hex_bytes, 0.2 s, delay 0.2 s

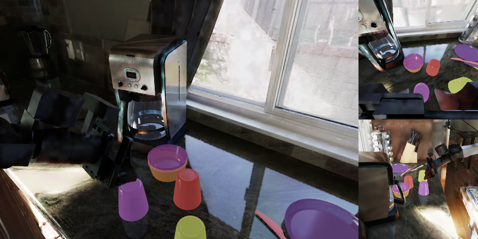R -129 342 394, 61 52 60, 70 0 -71, 74. Camera 480, 0 47 88, 100 0 0

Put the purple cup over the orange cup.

7E37FB8087F07F37FB00E
